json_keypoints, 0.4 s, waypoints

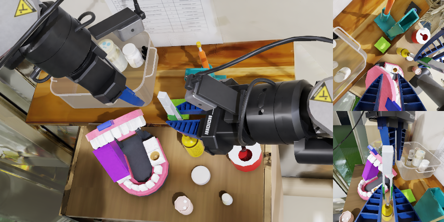R 426 2 123, 14 92 -36, 99 -13 3, 16. L 456 81 144, 0 -30 -95, -66 -72 22, 30. Camera 151 -195 717, 42 31 -85, 14 -95 -28
{"right": {"points": [409.8, -108.7, 166.0, 408.2, 4.6, 122.6, 443.8, -0.2, 123.5]}, "left": {"points": [455.4, 117.2, 258.6, 439.5, 63.5, 149.6, 472.1, 99.3, 138.5]}}

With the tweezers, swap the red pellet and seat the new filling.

{"right": {"points": [408.6, -109.6, 158.5, 411.3, 3.2, 115.1, 439.8, -1.0, 115.6]}, "left": {"points": [455.5, 117.0, 258.9, 439.6, 63.4, 149.8, 472.3, 99.3, 138.8]}}
